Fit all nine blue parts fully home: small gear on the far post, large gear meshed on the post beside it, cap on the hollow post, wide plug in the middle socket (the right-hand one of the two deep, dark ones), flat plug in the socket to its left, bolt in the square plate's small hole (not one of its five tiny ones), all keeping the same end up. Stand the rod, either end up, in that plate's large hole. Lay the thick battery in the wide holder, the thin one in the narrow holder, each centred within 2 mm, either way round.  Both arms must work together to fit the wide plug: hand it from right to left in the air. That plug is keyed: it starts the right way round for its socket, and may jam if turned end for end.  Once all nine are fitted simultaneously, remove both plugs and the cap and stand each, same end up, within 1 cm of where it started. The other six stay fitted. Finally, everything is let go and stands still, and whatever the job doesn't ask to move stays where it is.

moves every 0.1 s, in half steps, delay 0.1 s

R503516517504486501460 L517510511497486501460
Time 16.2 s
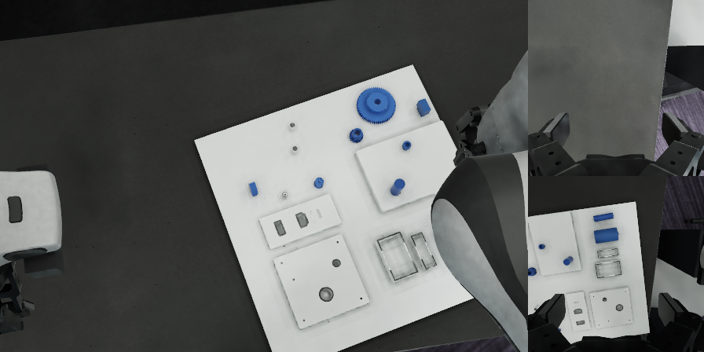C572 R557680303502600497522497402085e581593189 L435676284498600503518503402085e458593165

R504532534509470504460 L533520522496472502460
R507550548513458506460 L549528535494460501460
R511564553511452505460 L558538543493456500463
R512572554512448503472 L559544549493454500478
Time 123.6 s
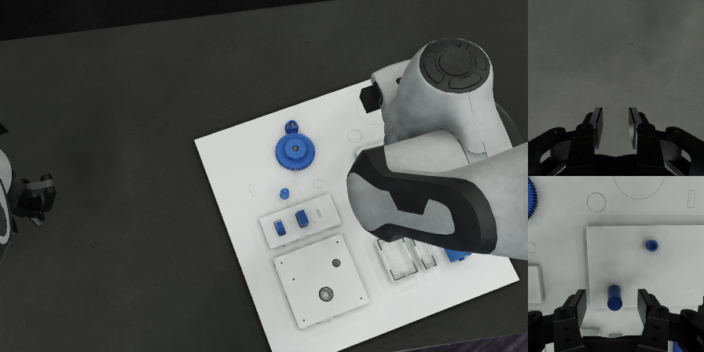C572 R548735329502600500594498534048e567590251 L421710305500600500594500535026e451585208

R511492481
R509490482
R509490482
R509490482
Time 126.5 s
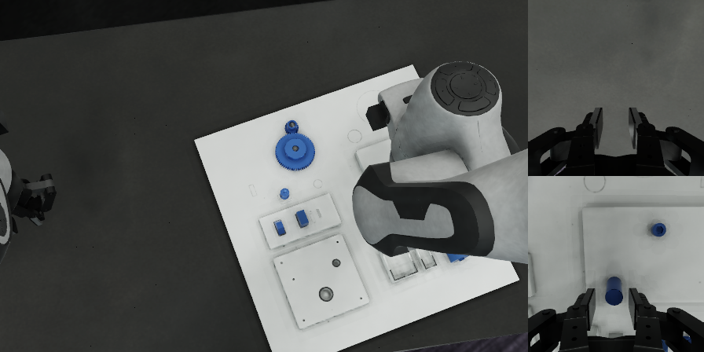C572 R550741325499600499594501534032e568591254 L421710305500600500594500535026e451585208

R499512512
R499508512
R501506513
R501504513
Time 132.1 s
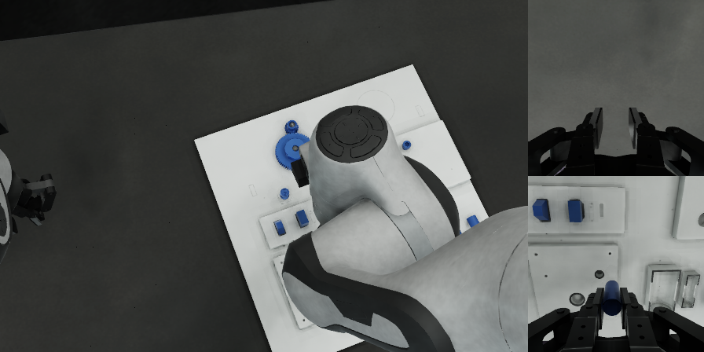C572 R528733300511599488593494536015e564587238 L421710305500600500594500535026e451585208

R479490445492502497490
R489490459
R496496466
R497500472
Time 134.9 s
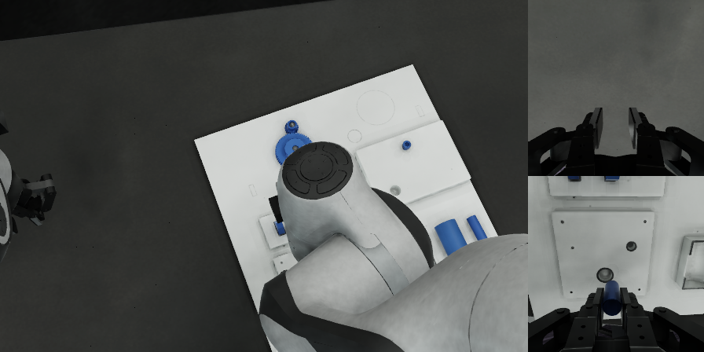C572 R523735289513598483593494535015e562587237 L421710305500600500594500535026e451585208

R493520500
R494518501
R494516501
R496512502
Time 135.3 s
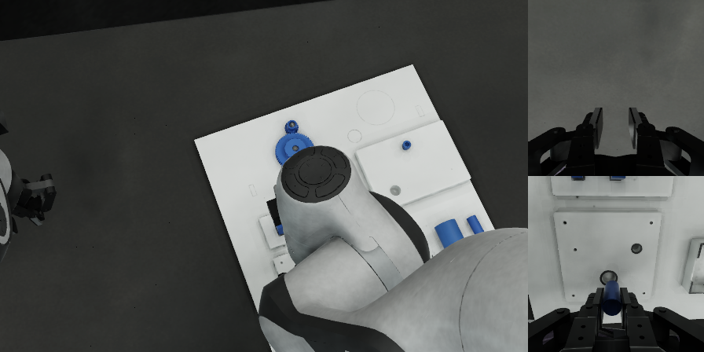C572 R522738288512598483593495536015e561587239 L421710305500600500594500535026e451585208

R495510504
R497508505
R497508505
R497506505
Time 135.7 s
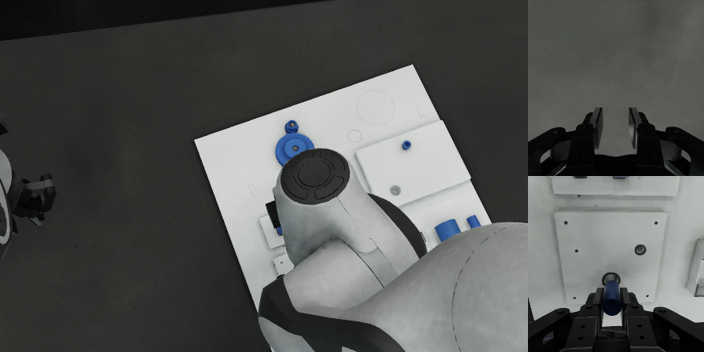C572 R522739288512598482593495536015e560588241 L421710305500600500594500535026e451585208

R498506506
R498506506
R498506506
R497506508
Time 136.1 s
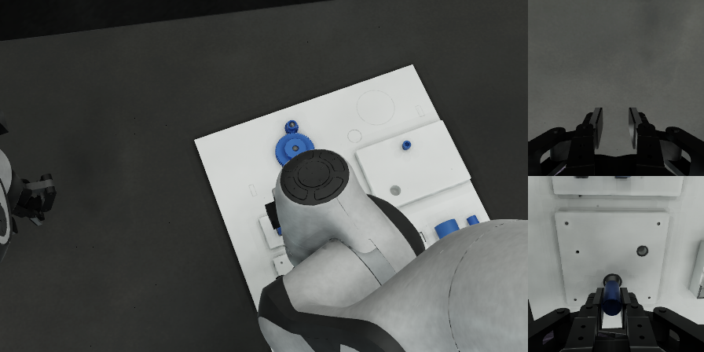C572 R521740288512598482593496536015e560588242 L421710305500600500594500535026e451585208

R499504509
R499504509502502494490
R499506509502502494490
R499508509502502494490
R499508509
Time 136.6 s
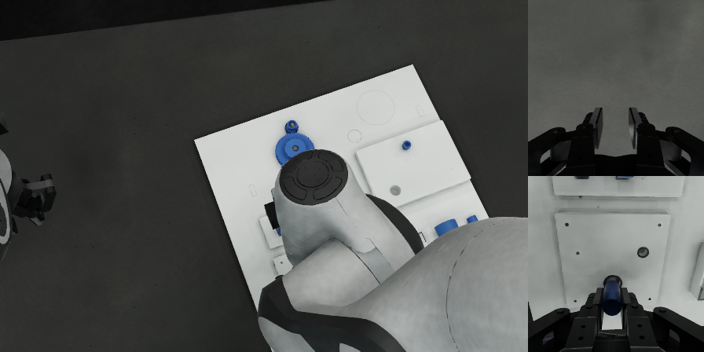C572 R521741288512598482593495536015e560588242 L421710305500600500594500535026e451585208

R500508507
R500508507
R498508506
R499508504
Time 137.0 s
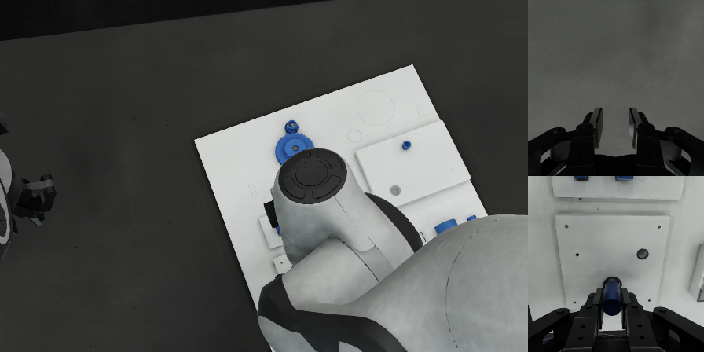C572 R521741289512598482593495536015e560588243 L421710305500600500594500535026e451585208

R499506504
R502506501
hold
hold
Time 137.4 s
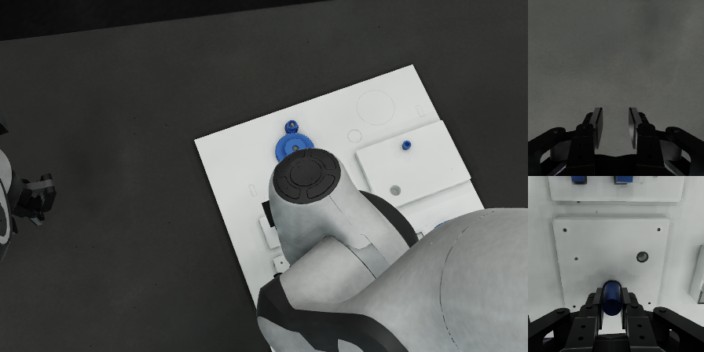C572 R521742289513598482593494536015e559589244 L421710305500600500594500535026e451585208

R501500498503500502490
R502500497508500506490
R503500495512500511490
R503500495517500514490
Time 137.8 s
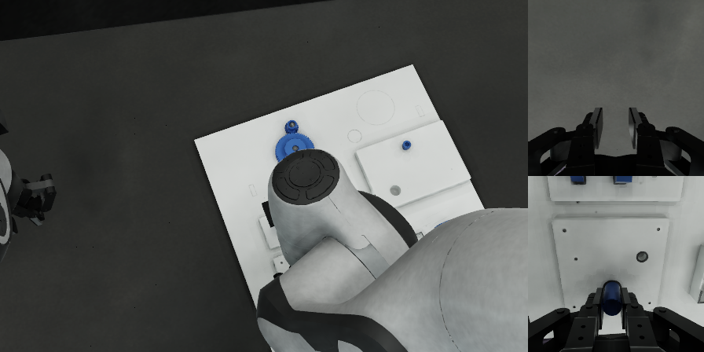C572 R521742289514598483593493535015e559589244 L421710305500600500594500535026e451585208

R504500493521500516490
R504500493521500516490
R504500493519500518490
R504500493518502517490
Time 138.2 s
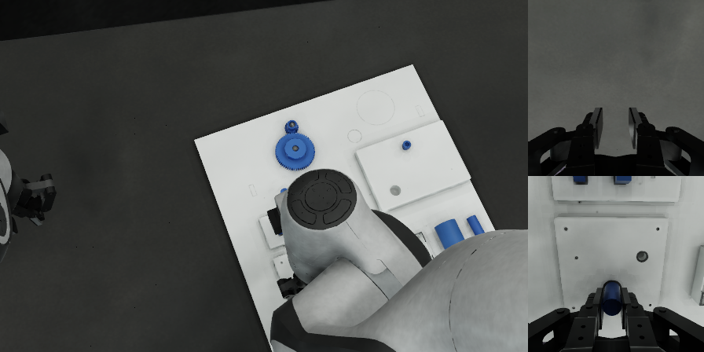C572 R521742288508599491593495536015e560588241 L421710305500600500594500535026e451585208

R504500493516502516490
R503500495514500514490
R503500495511500512490
R502500497508500510490
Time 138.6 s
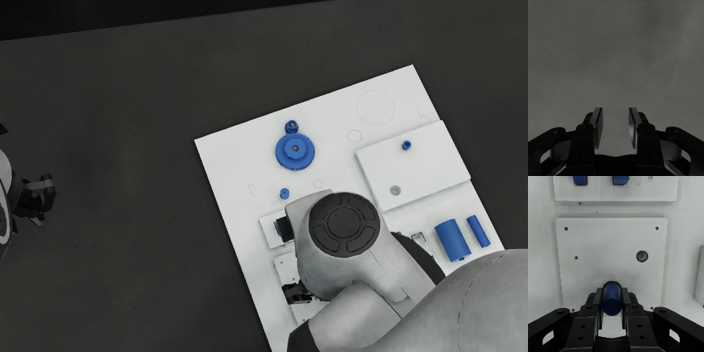C572 R522743288503600498594498534015e561587239 L421710305500600500594500535026e451585208

R502500497506498506490
R502500497504498505490
R502500497504498505490
R502500497504498505490
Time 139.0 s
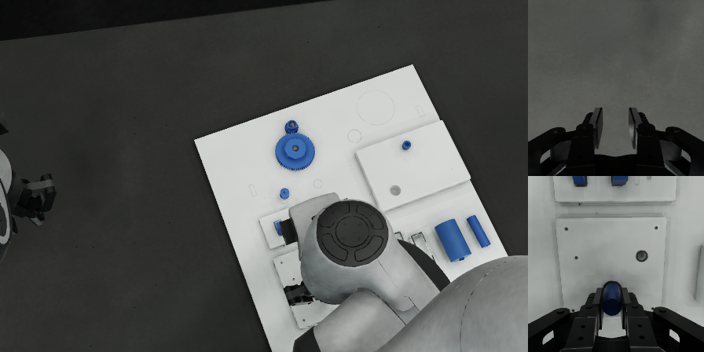C572 R522743288502600499594499534015e561587239 L421710305500600500594500535026e451585208

hold
hold
hold
hold
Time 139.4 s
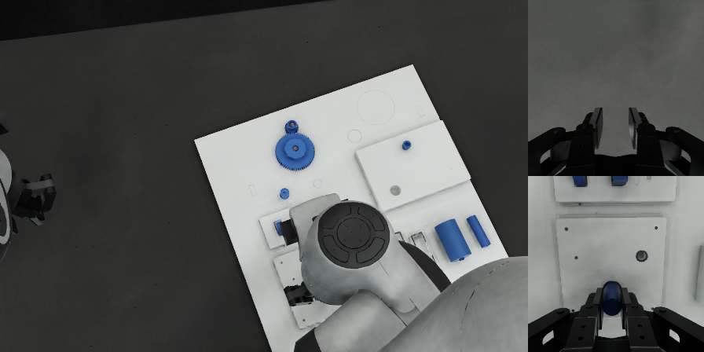C572 R522743288502600499594499534015e561587239 L421710305500600500594500535026e451585208

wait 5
R501500498502498504517
R501500498502498504517
R501488498502498504517
R504478498502498504508
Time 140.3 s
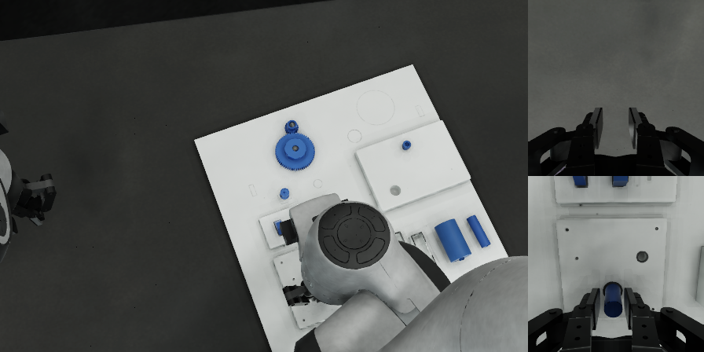C572 R521743288501600499594499534032e561587239 L421710305500600500594500535026e451585208

R505466496
R505456496
R507444497
R508436496
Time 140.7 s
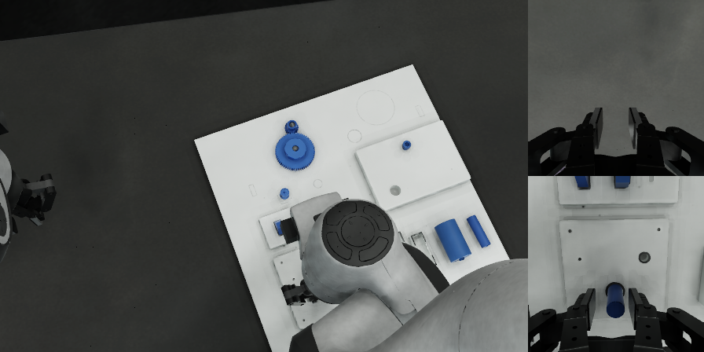C572 R521742288499600499594501533032e561587237 L421710305500600500594500535026e451585208

R518428512
R527424525
R542440549
R551456568
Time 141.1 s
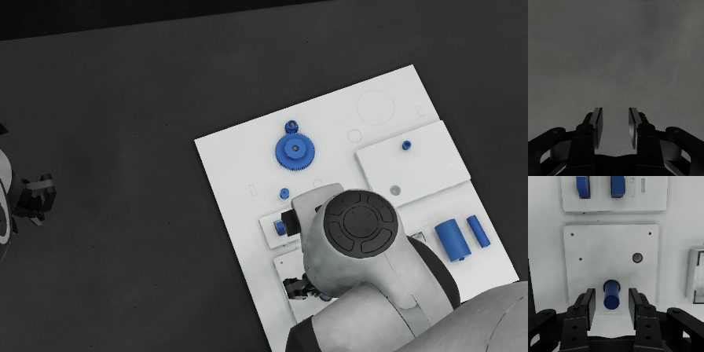C572 R522735291500600500594500534032e564586231 L421710305500600500594500535026e451585208

R558474579
R548484561
R547492563
R545500566497496498500
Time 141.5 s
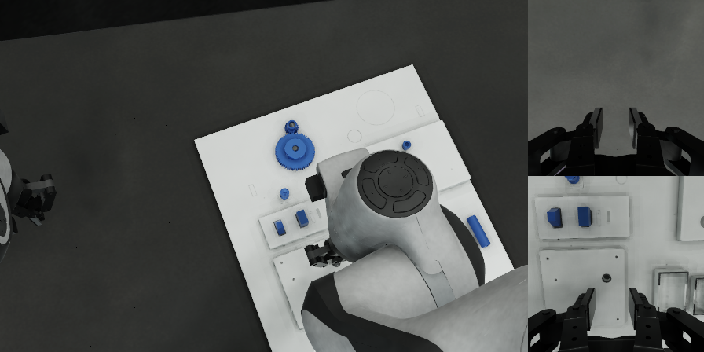C572 R529732301499600502595501533032e566586232 L421710305500600500594500535026e451585208

R547504577497494498500
R537502563497496498500
R539504567496496499500
R542504571497496498500
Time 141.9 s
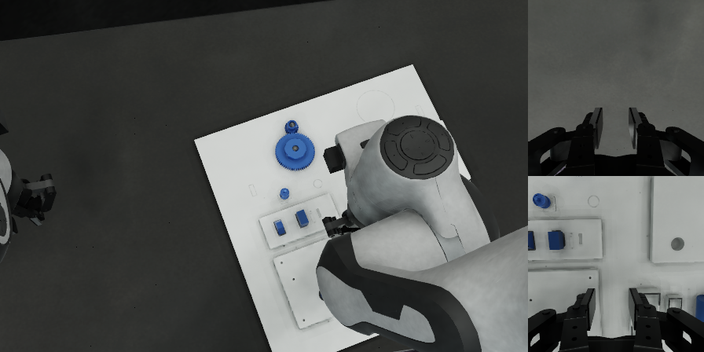C572 R535733310499600502595500533032e566586237 L421710305500600500594500535026e451585208

R548502580497494498500
R539498564497494498500
R541498568497496498500
R542498571497496498500
